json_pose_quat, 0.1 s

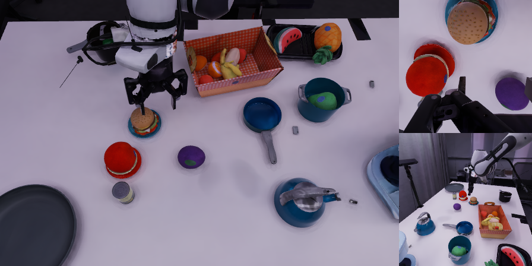R 712 -238 142, 23 -8 -97, -30 94 -15, 74. Camera 1074 -137 721, -45 0 -89, 1 100 0
{"arm": {"position": [0.712, -0.238, 0.142], "rotation": [0.110, -0.160, 0.979, -0.057], "gripper": 0.074}}

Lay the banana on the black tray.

{"arm": {"position": [0.620, -0.172, 0.156], "rotation": [0.076, -0.037, 0.996, -0.030], "gripper": 0.073}}
